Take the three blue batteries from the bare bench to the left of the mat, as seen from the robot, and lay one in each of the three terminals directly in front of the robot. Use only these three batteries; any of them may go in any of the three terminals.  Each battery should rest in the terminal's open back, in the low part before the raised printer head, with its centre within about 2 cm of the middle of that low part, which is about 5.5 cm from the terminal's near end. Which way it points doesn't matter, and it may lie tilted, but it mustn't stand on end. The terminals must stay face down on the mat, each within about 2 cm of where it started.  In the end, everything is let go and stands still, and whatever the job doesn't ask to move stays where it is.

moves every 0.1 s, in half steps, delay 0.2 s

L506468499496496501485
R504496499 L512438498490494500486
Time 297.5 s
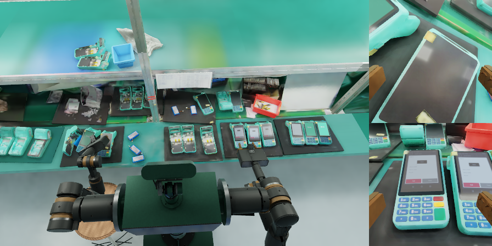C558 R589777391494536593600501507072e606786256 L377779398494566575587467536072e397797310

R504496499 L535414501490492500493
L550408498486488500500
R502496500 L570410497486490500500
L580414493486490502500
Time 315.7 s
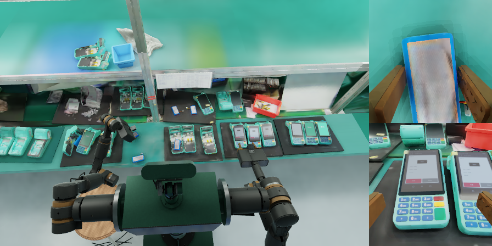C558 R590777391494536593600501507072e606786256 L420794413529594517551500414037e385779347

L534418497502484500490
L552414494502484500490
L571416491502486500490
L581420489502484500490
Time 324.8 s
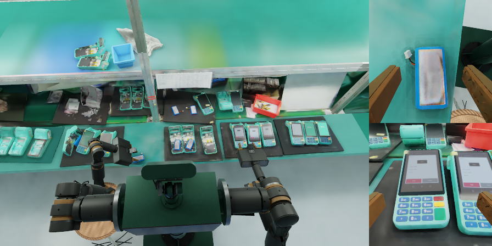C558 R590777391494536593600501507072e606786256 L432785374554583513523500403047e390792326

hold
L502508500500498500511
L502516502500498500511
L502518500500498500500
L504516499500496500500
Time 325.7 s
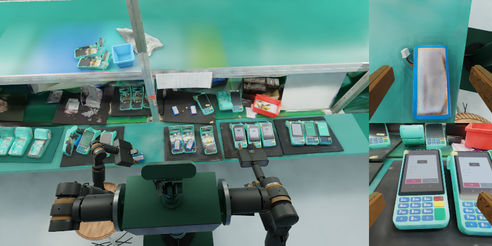C558 R590777391494536593600501507072e606786256 L433789374554583515526500404058e389794322

L500508498
L500510500
L500508500
L500508500
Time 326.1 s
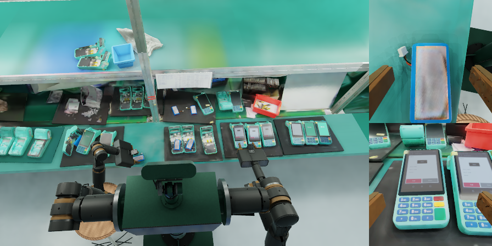C558 R590777391494536593600501507072e606786256 L433791374554583515527500404058e389795320

L500506500
L500506500
L500506500
L500506498
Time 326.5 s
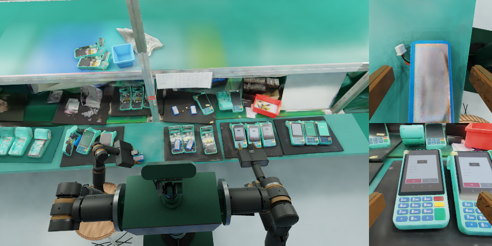C558 R590777391494536593600501507072e606786256 L433792374554583515527500404058e389795318

L500504498
L500504500
L500506500
L500506500
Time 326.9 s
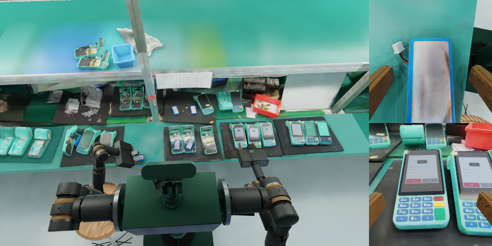C558 R590777391494536593600501507072e606786256 L433793374554583515527500404058e388796317

L500504500
L500504500
L500506500
L500504500
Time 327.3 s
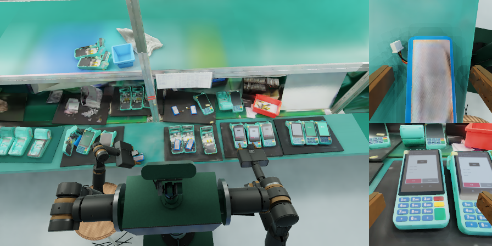C558 R590777391494536593600501507072e606786256 L433794374554583515527500404058e388796317

hold
hold
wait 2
L500502500500498500468
L500500500500498500468
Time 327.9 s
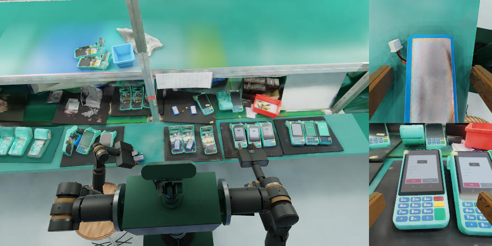C558 R590777391494536593600501507072e606786256 L433795374554583515527500404058e388796316

L500500498500500500477
L500500500500500500488
L500500500500500500490
L500500500500500500490
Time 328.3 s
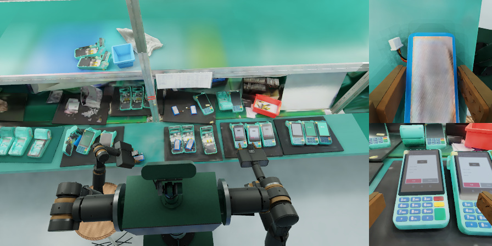C558 R590777391494536593600501507072e606786256 L433795375554583515527500404036e388796316

L500500500500500500490
L500486500
L500472500
L507448503
L513430504502502500490
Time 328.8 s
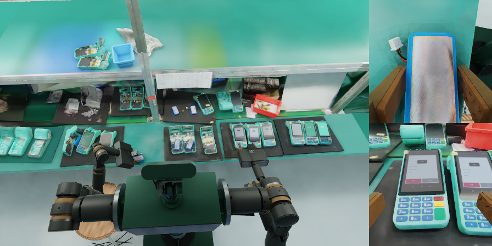C558 R590777391494536593600501507072e606786256 L432794374554583515527499404036e389795318

L534416509502506500490
L551412512
L534446511
L511484504
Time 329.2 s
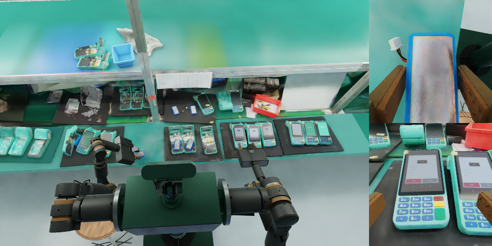C558 R590777391494536593600501507072e606786256 L437779375554583513526499403036e395790330

hold
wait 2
L507498503e503498504
L524498510498502498490e509496507
L548496519497504496490e518492511
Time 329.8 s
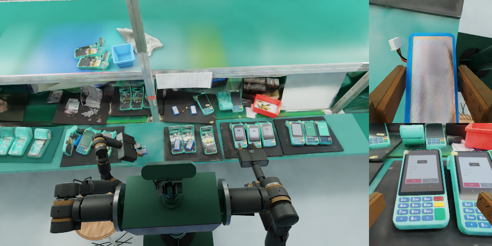C558 R590777391494536593600501507072e606786256 L440775376554583514525500403036e399786337

L569494525495504495490e525486516
L590494530493504495490e534482521
L607494534493504495490e540476524
L621494533493506495490e547472525
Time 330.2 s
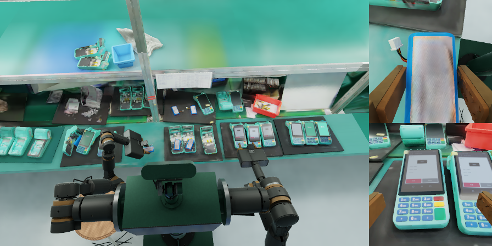C558 R590777391494536593600501507072e606786256 L452774380557582510523496403036e403784339

L631494532495506495490e551468526
L638496529495506497490e553464526
L641502522496504499490e555460526
L643504518498504500490e556456523
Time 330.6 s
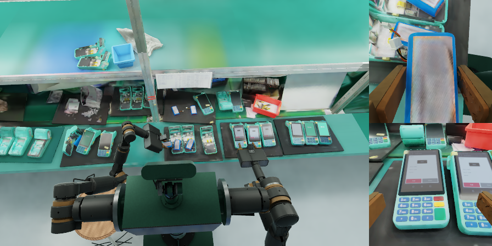C558 R590777391494536593600501507072e606786256 L478774387560580504519491402036e413778344

L638510514500504502490e556454521
L631512509503504504490e554452520
L621514507505504505490e551452516
L608514505507502505490e549452512
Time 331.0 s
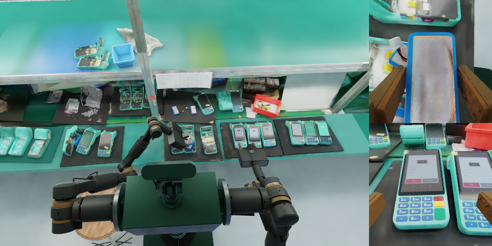C558 R590777391494536593600501507072e606786256 L508776391560580502516490402036e424769348

L596516503507500505490e544456509
L580516503509502505490e539460506
L565514504509502505490e533464505
L551512504507500503490e527470504
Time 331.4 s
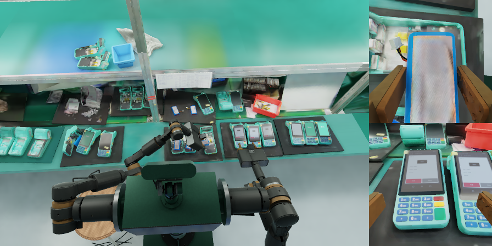C558 R590777391494536593600501507072e606786256 L530780392557582505516495401036e434760351

L535508503505500503490e518478501
L518504501e512486500
L508500501e504496501
hold
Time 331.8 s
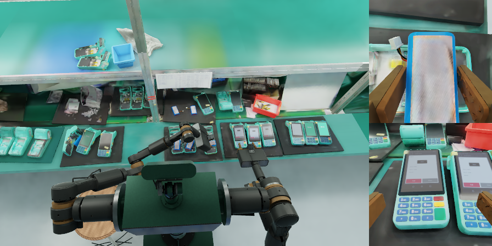C558 R590777391494536593600501507072e606786256 L540782393555583508515499401036e439755352

hold
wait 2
L500506500
L500510500
L500510500
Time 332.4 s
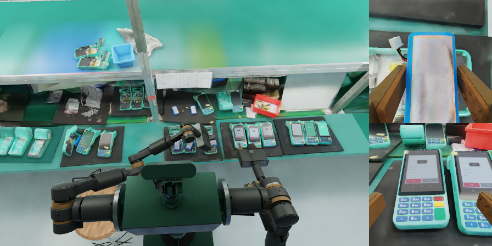C558 R590777391494536593600501507072e606786256 L540782393555583508515500401036e440754351

L500510500e516516475
L500510500e520518471
L503508493
L500506498
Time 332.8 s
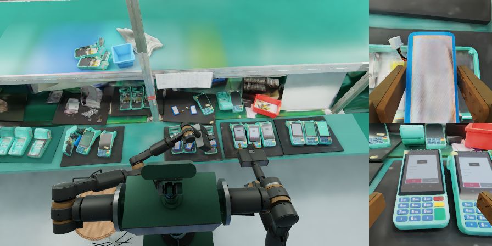C558 R590777391494536593600501507072e606786256 L540784394554583509515501401036e441755350

L500506500
L500506500
L500506500e510508484
L500506500e513508482
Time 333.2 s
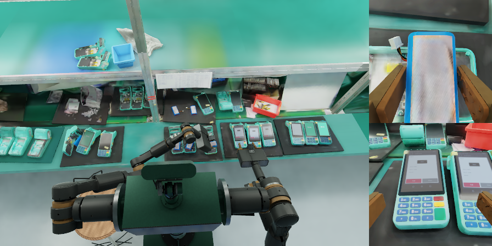C558 R590777391494536593600501507072e606786256 L541785393555583508515500401036e442757347

L503504495
L500504498
L500506500
L500506500
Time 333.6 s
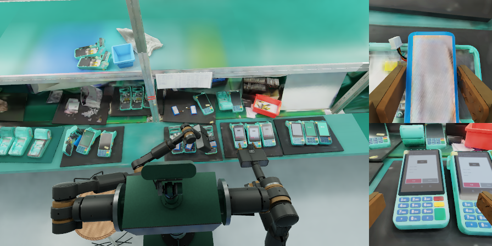C558 R590777391494536593600501507072e606786256 L540786393555583508515500401036e443758345

L500506500
L500506500
L500506500e506506489
L500506500e508506487
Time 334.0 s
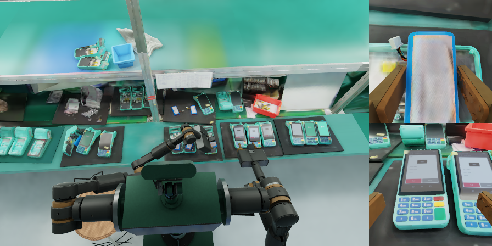C558 R590777391494536593600501507072e606786256 L541787393555583508515500401036e443758345

L502502498
hold
hold
hold
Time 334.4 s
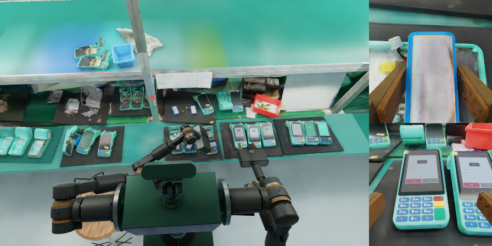C558 R590777391494536593600501507072e606786256 L540788394555583509515500401036e444759344

hold
L500502500502500500514
L500500500502500500512
L500500498500500500506
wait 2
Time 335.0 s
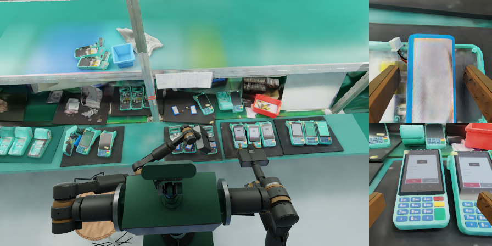C558 R590777391494536593600501507072e606786256 L541788393555583509515500401048e444759343

hold
L500486500
L500472500
L494450501
L488430502
L470418503
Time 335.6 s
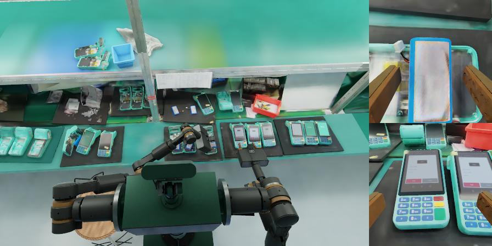C558 R590777391494536593600501507072e606786256 L540784393555583509515500401047e445758344

L452414504
L470450505
L492486503
hold
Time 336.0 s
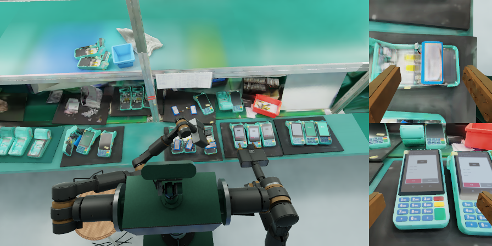C558 R590777391494536593600501507072e606786256 L534768393555583509515501401047e445754347

hold
hold
hold
hold
